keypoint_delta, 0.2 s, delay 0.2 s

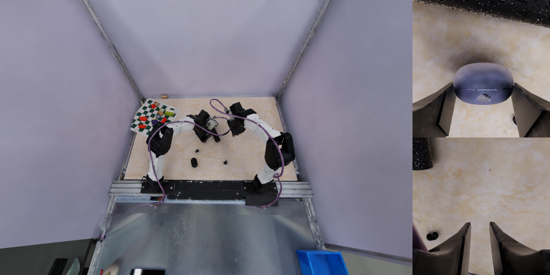R 154 849 502, -12 95 30, 92 0 38, 23. L -62 942 533, 28 94 18, 53 1 -85, 65. Camera 974, -3 87 49, 100 4 0

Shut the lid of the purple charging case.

R500501500504501500496501497 L492512495469503518513506449
